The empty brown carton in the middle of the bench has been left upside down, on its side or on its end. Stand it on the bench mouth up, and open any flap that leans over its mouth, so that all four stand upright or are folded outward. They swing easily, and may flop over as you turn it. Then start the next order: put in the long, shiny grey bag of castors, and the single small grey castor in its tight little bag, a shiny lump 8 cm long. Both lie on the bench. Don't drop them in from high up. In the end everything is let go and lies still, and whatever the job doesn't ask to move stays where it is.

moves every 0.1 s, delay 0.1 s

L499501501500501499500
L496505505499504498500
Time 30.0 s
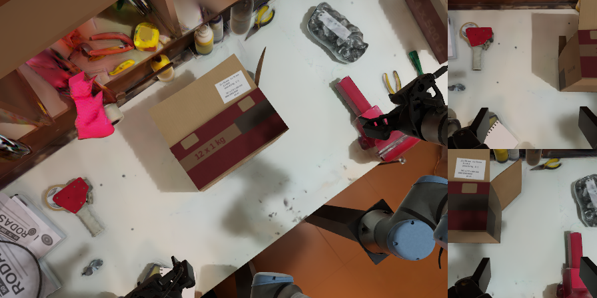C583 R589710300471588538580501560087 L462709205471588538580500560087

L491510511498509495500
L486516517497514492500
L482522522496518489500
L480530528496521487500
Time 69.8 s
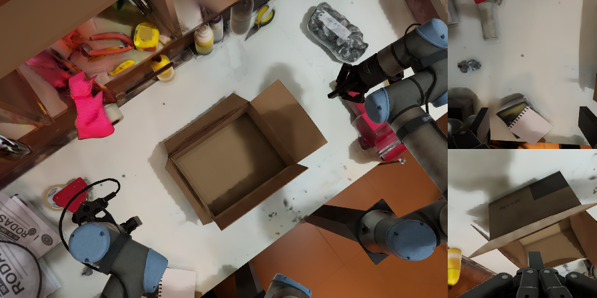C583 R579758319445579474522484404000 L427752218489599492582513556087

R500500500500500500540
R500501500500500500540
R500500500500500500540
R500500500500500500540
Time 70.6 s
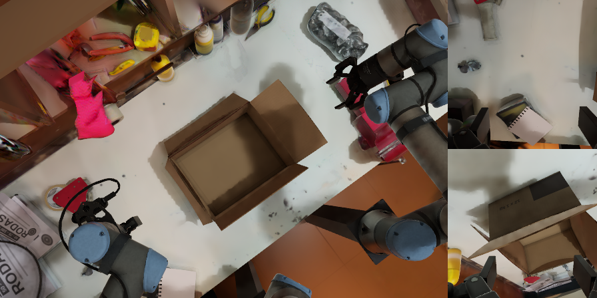C583 R579758319445579474522484404082 L427752218489599492582513556087

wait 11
R500501501500499500500
R500502504502498500500
R501503507504496500500
R502505511506494500500
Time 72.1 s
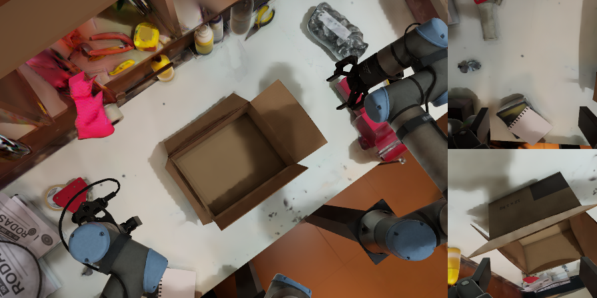C583 R579758320445579474524484404087 L427752218489599493582513556087

R503507515507491500500
R503509519508489499500
R504511522510488499500
R505512525511486499500
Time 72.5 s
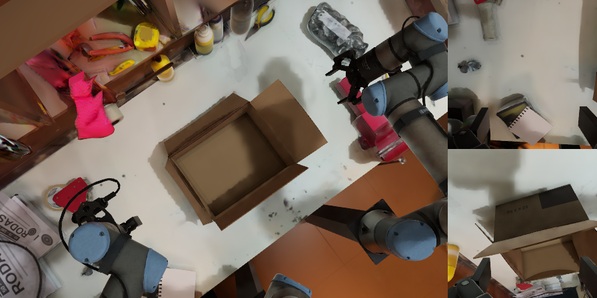C583 R580760325449582476535494406087 L427752218489599493582513556087

R506514528512484500500
R506515530513482499500
R507517532513481499500
R508518534514479498500
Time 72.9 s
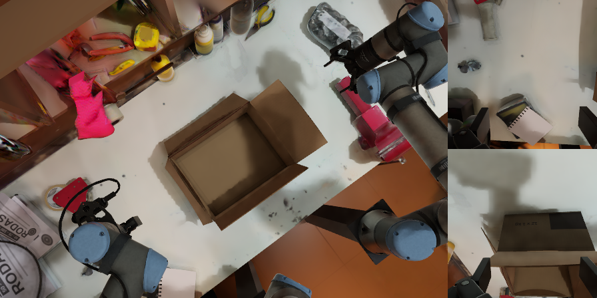C583 R582765335454586479553508416087 L427752218489599493582513556087

R510520536514478498500
R511521537514476498500
R511522539514476498500
R512523539514474497500
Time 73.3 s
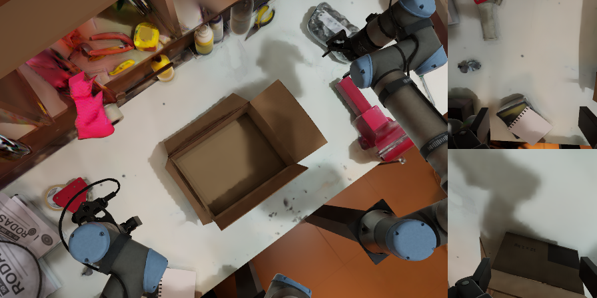C583 R585772348461590482575520437087 L427752218489599493582513556087

R513525539514474496500
R514525540513473496500
R514525540512473496500
R515526539511473496500
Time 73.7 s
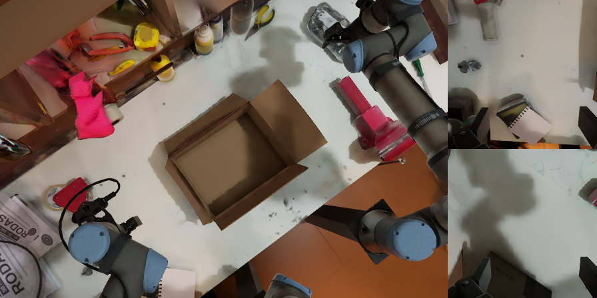C583 R589780363470595487592525469087 L427752218489599493582513556087

R515526538511473495500
R516527537510473495500
R516526536509473495500
R517526535508473495500
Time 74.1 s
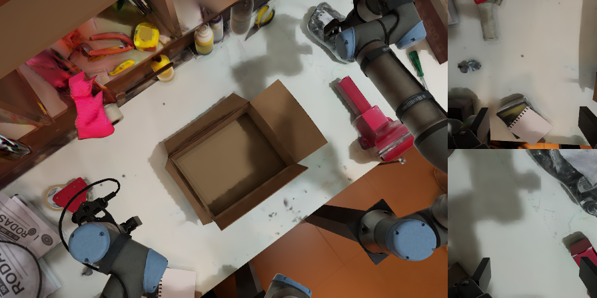C583 R594788375479597491598522501087 L427752218489599493582513556087

R516525533507474495500
R516525531506475494500
R516524529505477494500
R515523527505478495500
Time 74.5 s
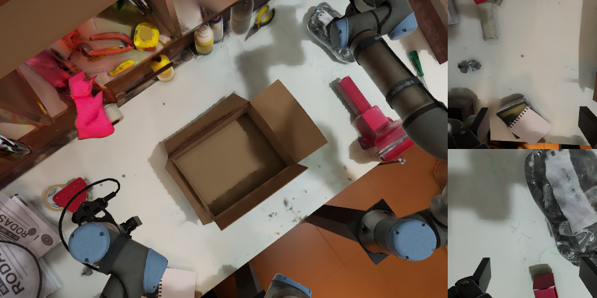C583 R600797388488599495592513538087 L427752218489599493582513556087

R514522525504480495500
R513521522503481496500
R513518520503483495500
R512516517502485496500
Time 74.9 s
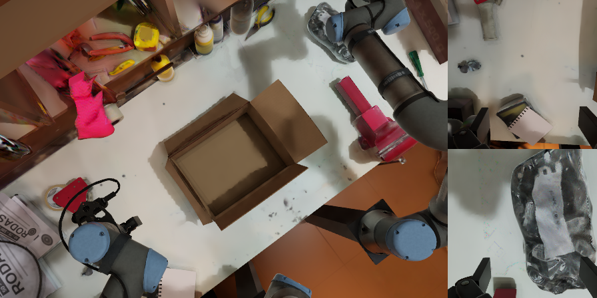C583 R605804397495600498579505561087 L427752218489599493582513556087

R509514514502488496500
R507512511501491498500
R506509507501493498500
R504506505500496499500
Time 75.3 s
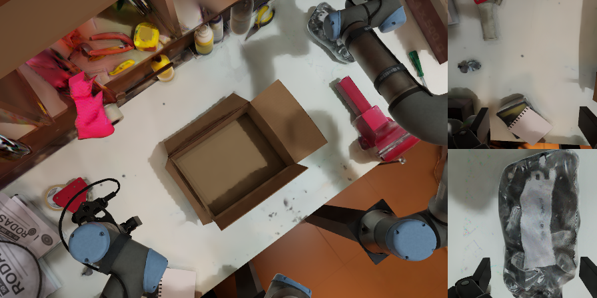C583 R608809402499600500570501572087 L427752218489599493582513556087

R502504502
R500503501
R500502500
R500502500
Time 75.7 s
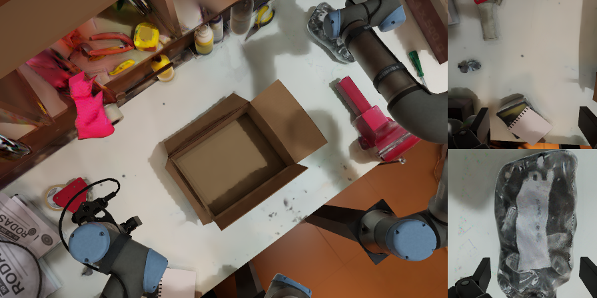C583 R609810403500600500568500574087 L427752218489599493582513556087

R500502499
R500502499
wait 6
R501506501
R502512501
R503517501
R503516501
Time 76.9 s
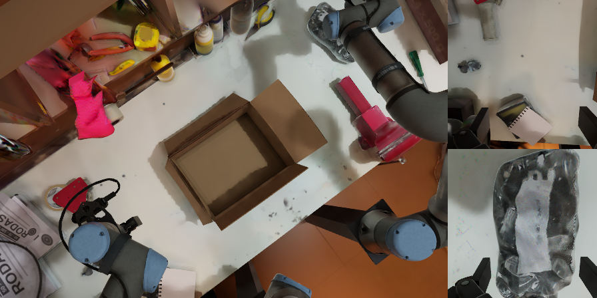C583 R609812403500600500568500573087 L427752218489599493582513556087

R503516502
R503516502
R503516502
R502516501
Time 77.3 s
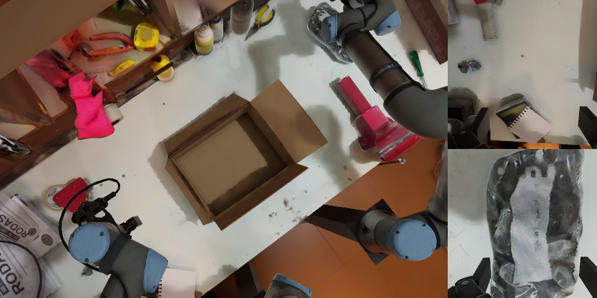C583 R610818404500600500568500573087 L427752218489599493582513556087

R501516500
R500516500
R500516500
R500513500
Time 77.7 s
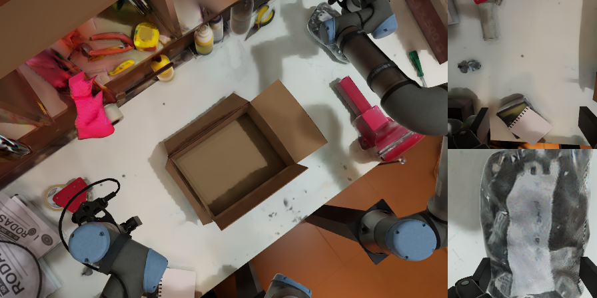C583 R610824404500600500568500573087 L427752218489599493582513556087

R500511500
R500510500
R500507500
R500503500
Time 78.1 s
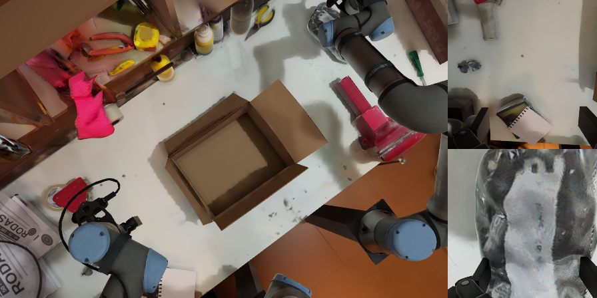C583 R610828404500600500568500573087 L427752218489599493582513556087

R500500500500501500460
R501500500500501500460
R500500500500501500460
R500500499500500500460
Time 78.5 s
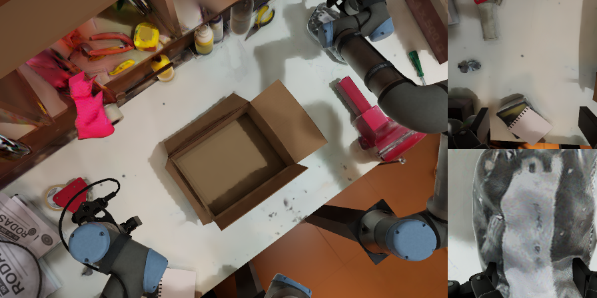C583 R610829404500600500568500573064 L427752218489599493582513556087

R500500499500500500460
R500500500500500500460
R500499500500500500460
R500499500500500500460
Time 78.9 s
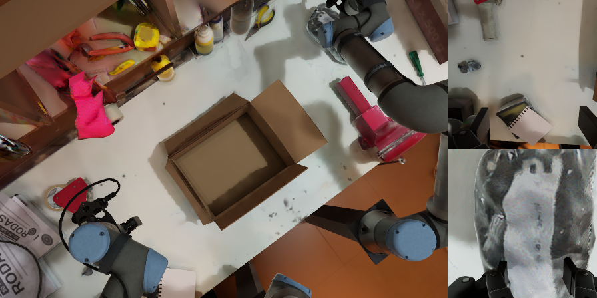C583 R610829404500600500568500573053 L427752218489599493582513556087

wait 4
R500487500
R500474500
R499456498
R498447497
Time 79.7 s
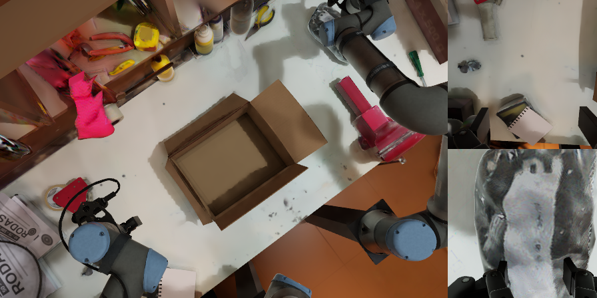C583 R611824403500600499568501573053 L427752218489599493582513556087

R492447481
R487453466
R484459454500492500490
R484460455501484500490
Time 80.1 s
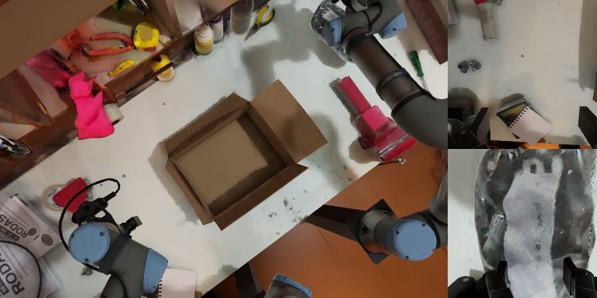C583 R608807395500600499568500573053 L427752218489599493582513556087

R484461454501478500490
R483461453501478500490
R484461454500478500490
R484462453500478500490
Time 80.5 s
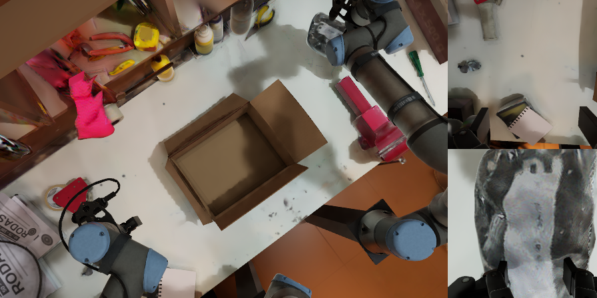C583 R602793377500600500547500588053 L427752218489599493582513556087

R484462454501478500490
R483462453501478500490
R484462453501477500490
R484463453500478500490
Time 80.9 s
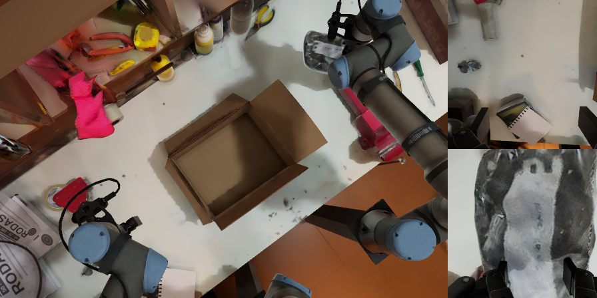C583 R596780360500600500521500598053 L427752218489599493582513556087

R484463453500478500490
R484462454500478500490
R484462453501478501490
R484463453501478501490
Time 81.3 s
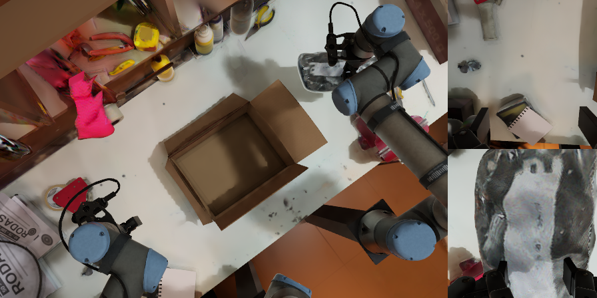C583 R591767343501600500493501600053 L427752218489599493582513556087

R483463452500478500490
R483463453500478500490
R484462453500478500490
R484463453501478501490
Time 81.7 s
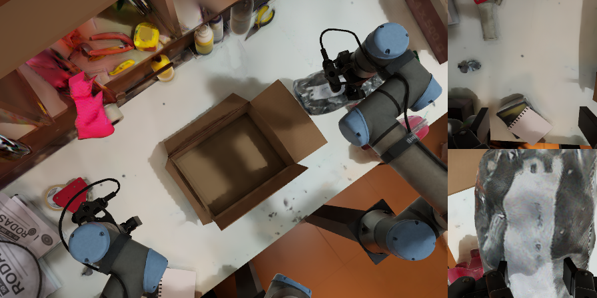C583 R585754325500600499466501594053 L427752218489599493582513556087

R490476470500486500490
R495489488500494500490
hold
R499499502
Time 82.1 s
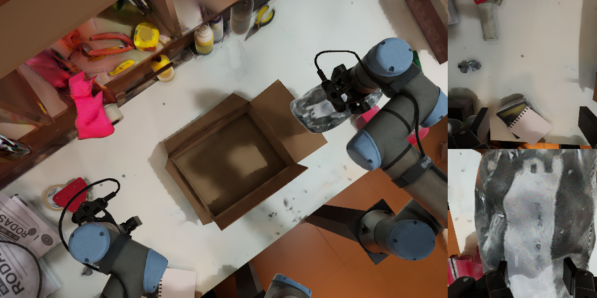C583 R582746315501600499451501587053 L427752218489599493582513556087

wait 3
R491499499
R467498493501499500490
R434498482501498500490
R404498468500496501490
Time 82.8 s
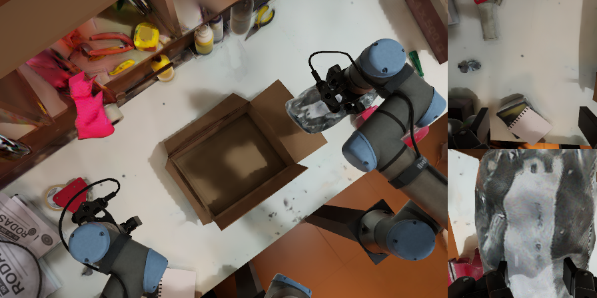C583 R575746314501600500451500587053 L427752218489599493582513556087

R387498451500496501490
R381499434500496500490
R387501422500496500490
R402502419500496500490
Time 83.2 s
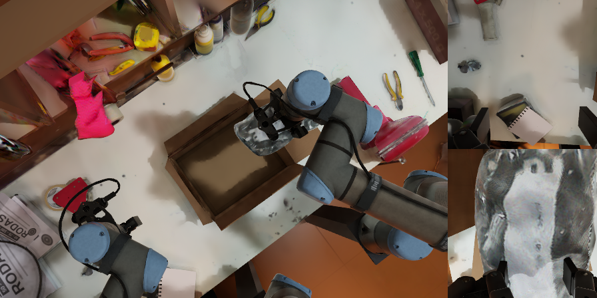C583 R535745295500600500447500585053 L427752218489599493582513556087

R425502428500497500490
R454501450
R480501477
R496501494
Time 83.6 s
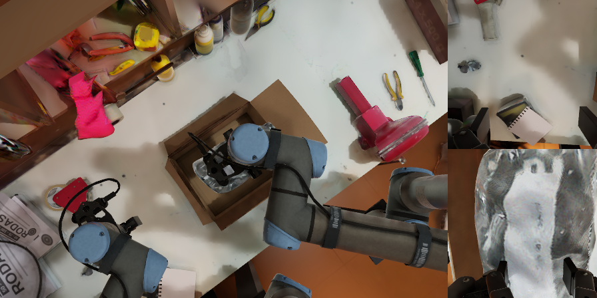C583 R510746272500600500444500583053 L427752218489599493582513556087

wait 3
R498507500
R493524500
R487550500
R485574499
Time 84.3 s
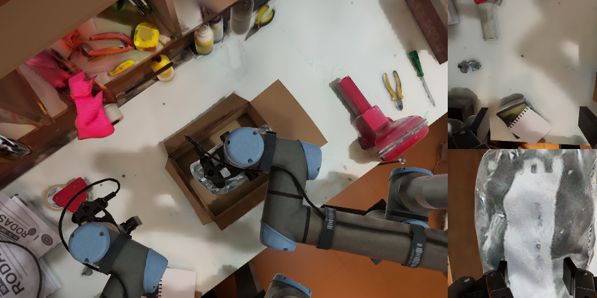C583 R508751272500600500444500583053 L427752218489599493582513556087

R487592498
R493601496
R502605495
R510601493
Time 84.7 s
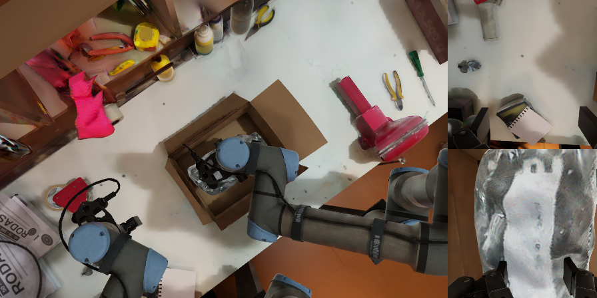C583 R504783271500600500444500583053 L427752218489599493582513556087

R517591492
R521576492
R520557493
R514535496
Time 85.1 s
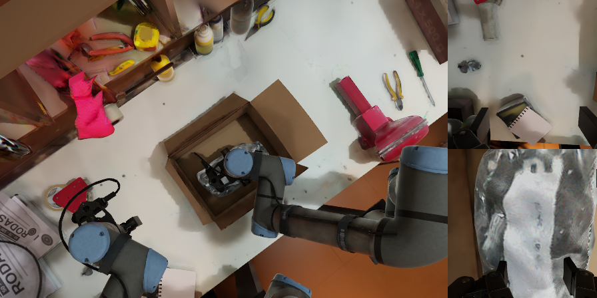C583 R510815269500600500444500583053 L427752218489599493582513556087

R507515497
R503504499
hold
hold
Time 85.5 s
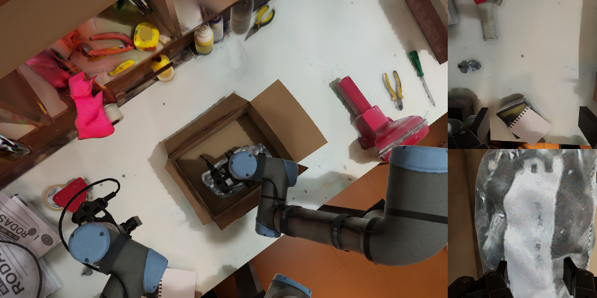C583 R513821268500600500444500583053 L427752218489599493582513556087

hold
R500505500
R500509500
R500511500
R501509500
R500505500500500500524
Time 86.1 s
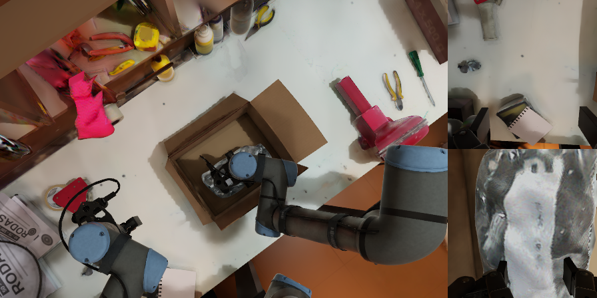C583 R512824268500600500444500583053 L427752218489599493582513556087

R500503500500500500524
R500501500500500500524
R501501500500500500519
R501501500499500500506
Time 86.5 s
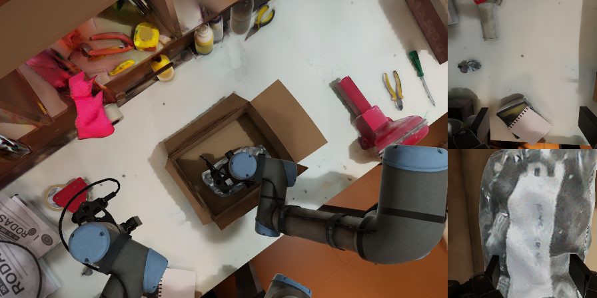C583 R512824268500600501444499583074 L427752218489599493582513556087

hold
hold
hold
hold
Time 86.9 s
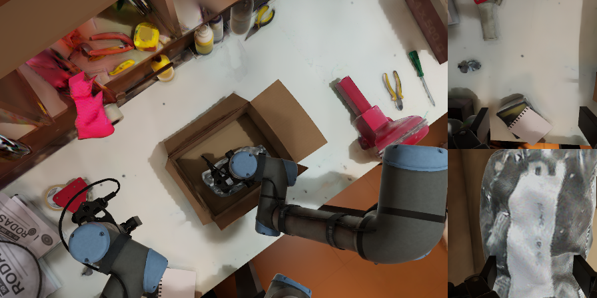C583 R513825268500600500444500583077 L427752218489599493582513556087

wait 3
R500488500
R500476500
R498455501
R497445503
R497437504
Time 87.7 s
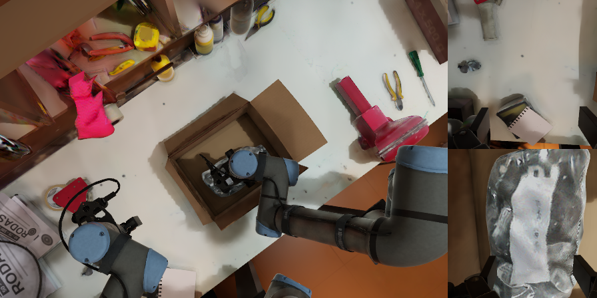C583 R513815268500600500444500583077 L427752218489599493582513556087

R497437504
R497436504500500500506
R496436504500500500506
R497436504500500500507
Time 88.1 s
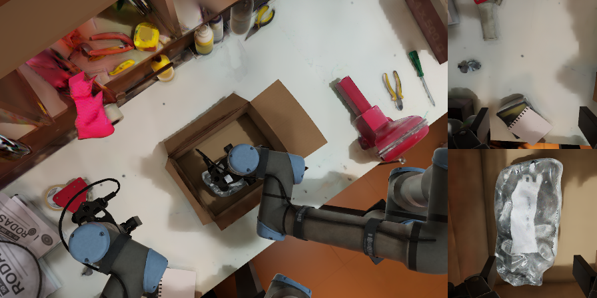C583 R511792269501600500444501583080 L427752218489599493582513556087

R497436504
R499437505
R500438505
R510443510
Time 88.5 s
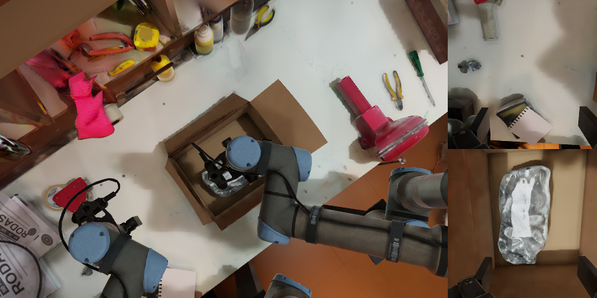C583 R511770271501600500444501583084 L427752218489599493582513556087

R518448515
R531455522
R537458525
R542460527
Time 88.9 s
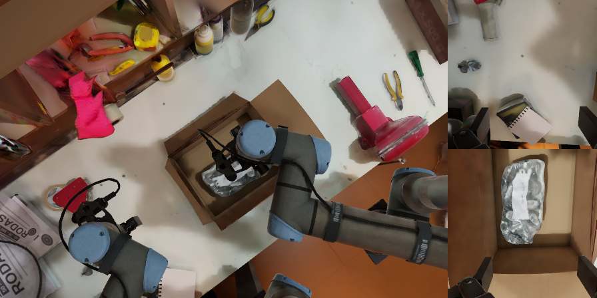C583 R518752277501600500444501583084 L427752218489599493582513556087

R541460527
R541460527
R541460526
R542460526
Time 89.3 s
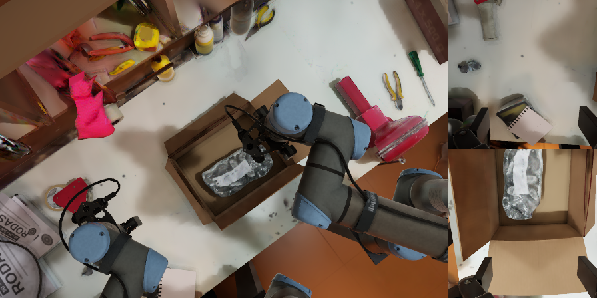C583 R533738287501600500444501583084 L427752218489599493582513556087

R541460526
R542460527
R541460527
R527474517
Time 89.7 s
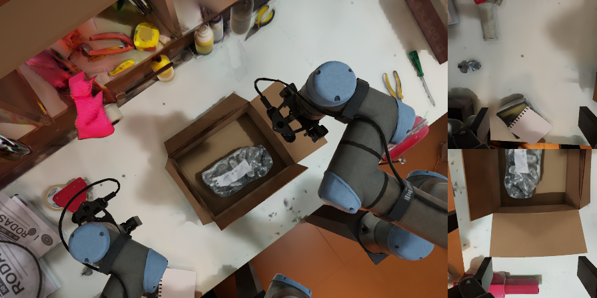C583 R548724297501600499444501583084 L427752218489599493582513556087

R511489507
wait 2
L498502499500498500500
L491507498501494499500
L481516496502487499500
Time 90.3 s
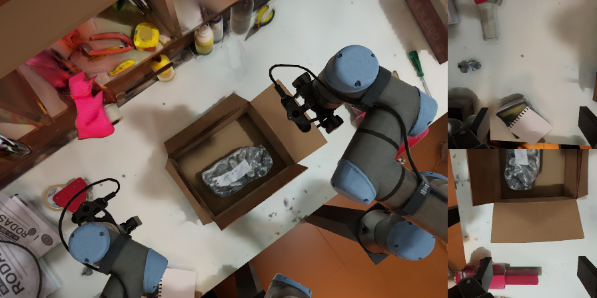C583 R553719300500600500444501583084 L426752218489599492581513557087

L471526493502481500500
L463535489503475500500
L457543484503471500500
L453550480504467499500
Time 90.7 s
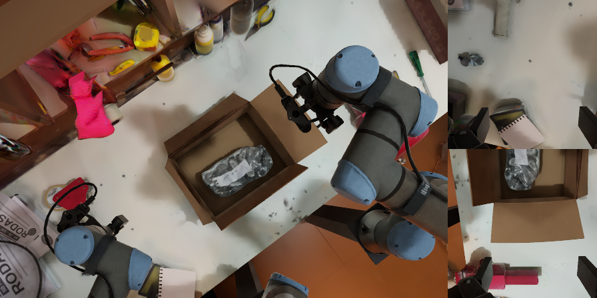C583 R553719300500600500444501583084 L416762215491599493564511576087

L452555476504464499500
L451560471504461499500
L452562467504460499500
L455565463503459499500
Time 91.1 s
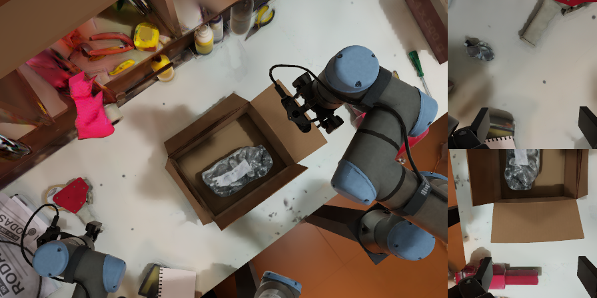C583 R553719300500600500444501583084 L398782205495600495524506597087

L460565461503460499500
L464563460503461499500
L470560461503464499500
L476556463503467499500
